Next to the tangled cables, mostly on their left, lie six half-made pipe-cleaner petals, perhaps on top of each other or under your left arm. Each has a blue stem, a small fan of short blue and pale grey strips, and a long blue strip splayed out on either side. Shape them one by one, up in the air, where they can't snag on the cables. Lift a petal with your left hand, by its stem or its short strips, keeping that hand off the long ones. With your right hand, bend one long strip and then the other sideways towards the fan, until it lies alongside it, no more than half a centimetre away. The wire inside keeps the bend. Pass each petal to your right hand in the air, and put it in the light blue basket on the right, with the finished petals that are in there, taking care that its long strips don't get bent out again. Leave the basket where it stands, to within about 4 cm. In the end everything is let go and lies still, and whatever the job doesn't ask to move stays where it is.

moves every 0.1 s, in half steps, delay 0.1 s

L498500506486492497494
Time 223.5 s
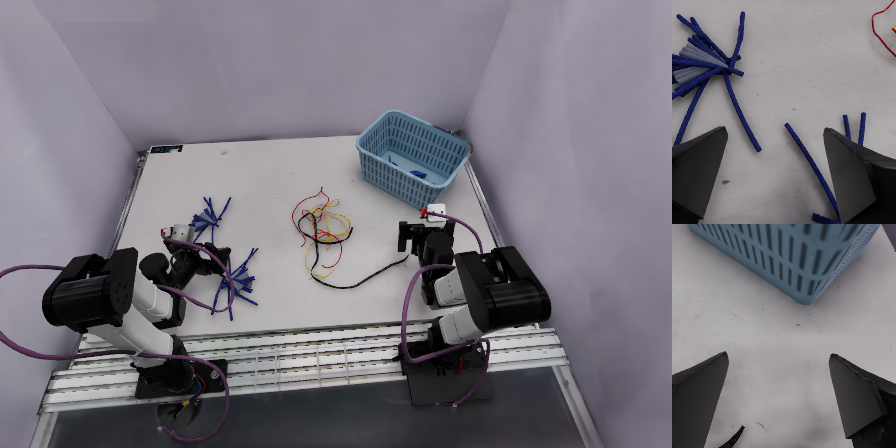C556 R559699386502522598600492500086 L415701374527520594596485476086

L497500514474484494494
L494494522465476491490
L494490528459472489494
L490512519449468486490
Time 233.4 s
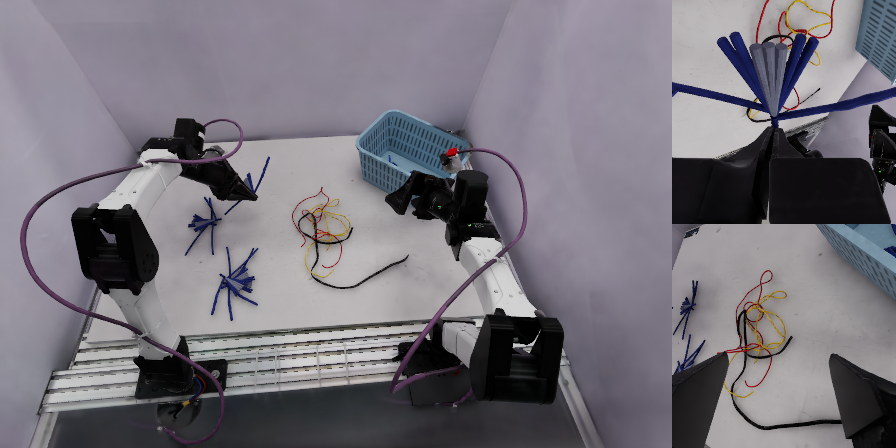C556 R540666386449533580580552530086 L445673394557577528563437545003

R465460505490480529500 L590458505527520462497
R461456505490478529500 L594452506529520460497
R467458505494482526500 L580460505525518466497
R465456507494480528500 L590454503527522462497
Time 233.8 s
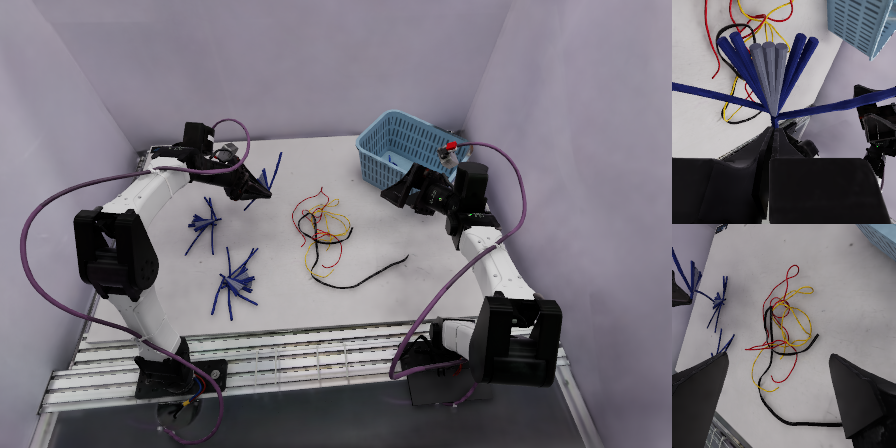C556 R536663387439531573570564531086 L455670394569565531556425534003

R461454507493478532500 L594448504530522458497
R467454509498480526500 L578456502525518466497
R465452511498480528500 L584452499527520464497
R461450509497478532500 L586444501529522462497
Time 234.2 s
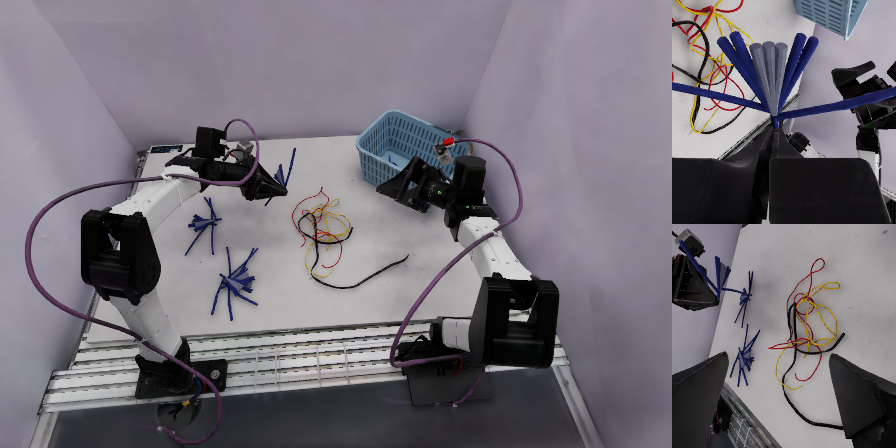C556 R532662388430528566558576530086 L467666394580551531546414521003

R455446512495474536500 L593444498531524460497
R451448514493472538500 L595444494531524460497
R447446512493470540500 L591450494529524462497
R445444509495468540500 L585458495525522464497
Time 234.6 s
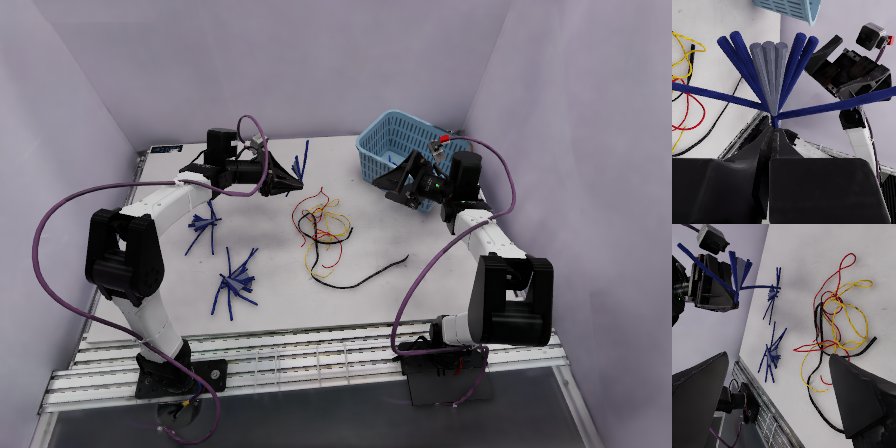C556 R527660391421520558543586528086 L479660394589534530534406507003

R449444508497470540500 L576466498523520468497
R451444508497472538500 L572480498518520471497
R455446506499474534500 L566494499514518475497
R459448505500476530500 L560500497512516479497
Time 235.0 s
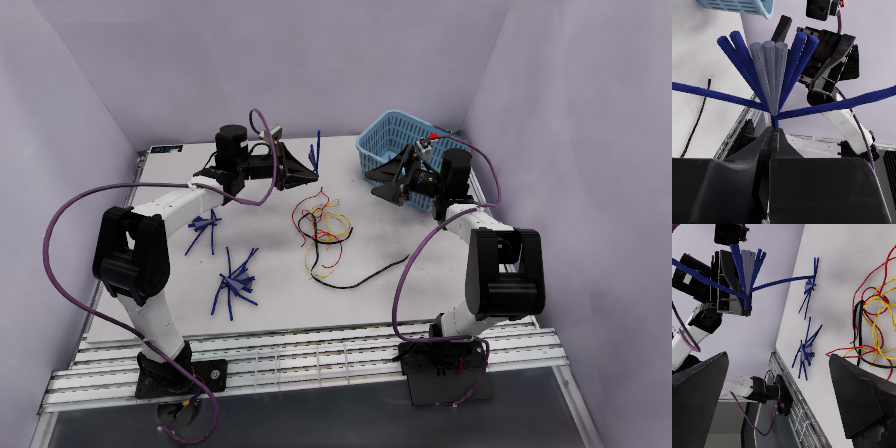C556 R520657393413508548523594525086 L488652393595518526520402493003

R470454501502480522500 L546504498509514483497
R474456502504484518500 L540504497509512487497
R478458502505486516500 L536506497507512489497
R478462502505486516500 L538508497507510489497
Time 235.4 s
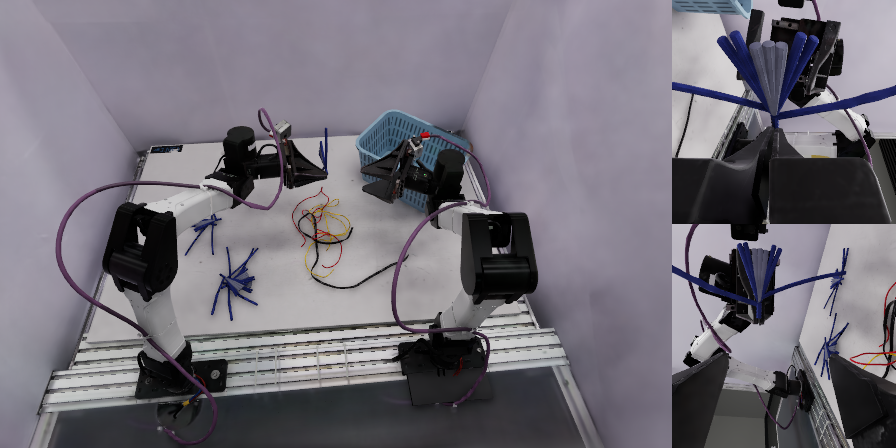C556 R516655393409500541510597523086 L493650393597510523513402488003

R482470502503490512500 L534512497505510490497
R482472502503490510500 L534510499505510490497
R482470502503490510500 L532508499505510492497
R479474506503490512500 L534508499507510491497
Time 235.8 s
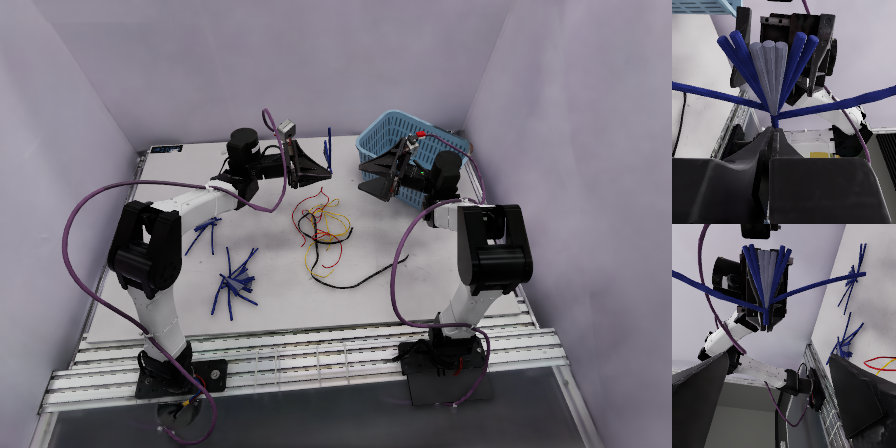C556 R514653394408495538504598521086 L496649393598506521509401486003

R479478506501490512500 L534506499507510493497
R486480505503492508500 L530504500507508493497
R490478501505494506500 L526504502506506495497
R492476501508496503500 L522504502506506495497
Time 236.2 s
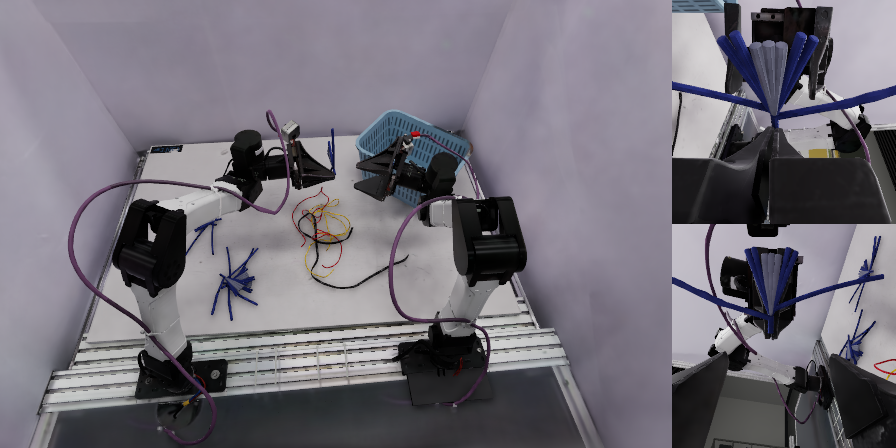C556 R512652394406491534498598520086 L498649393598504519507401485003

R494480503506498502500 L520506502504506496497
R494486503 L520508502504506496497
R494490503 L520508502504506496497
R496496502 L518510501502506496497
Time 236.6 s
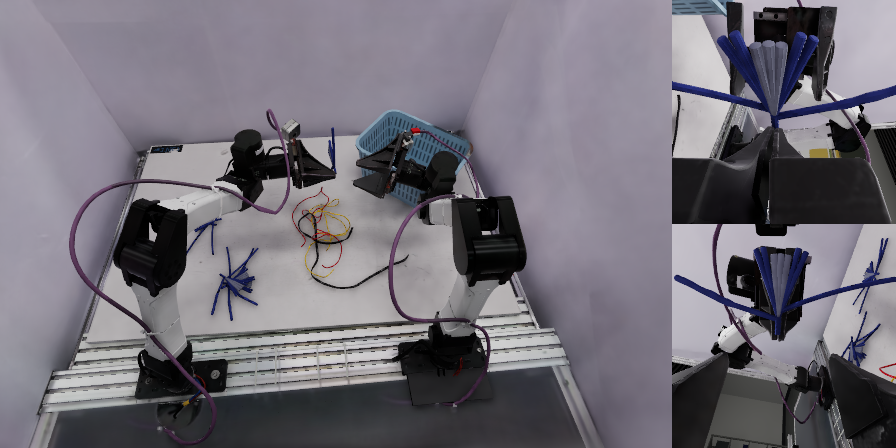C556 R511650394406489532496597522086 L499649393598503519506402484003

L512506501
L504498500
L500492500
L498494500
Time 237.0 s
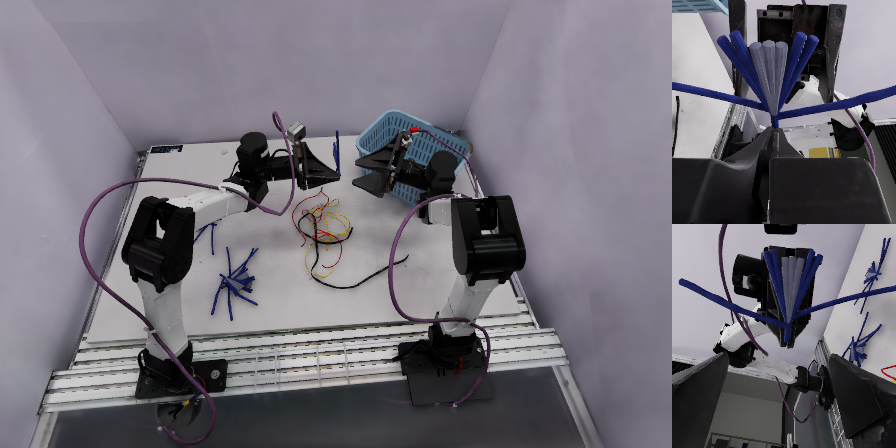C556 R511650394406489532496597522086 L501651393599501516504401483003

hold
hold
hold
R486502503500496498500
R472504504502492498500
